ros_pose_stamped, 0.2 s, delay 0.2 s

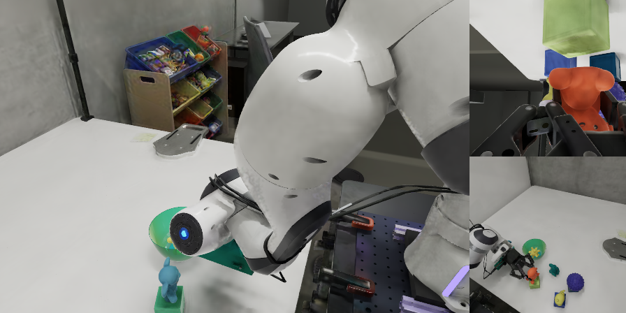R 410 -94 111, -9 -85 -52, 99 -10 -1, 44. Camera 242 520 657, 29 -80 -52, -94 -34 0
pose: {position: {x: 0.4100, y: -0.0942, z: 0.1107}, orientation: {x: 0.644, y: 0.586, z: -0.369, w: 0.326}}
gripper: {position: 0.0439}

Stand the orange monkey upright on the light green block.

pose: {position: {x: 0.4080, y: -0.0951, z: 0.0855}, orientation: {x: 0.644, y: 0.583, z: -0.367, w: 0.332}}
gripper: {position: 0.0041}
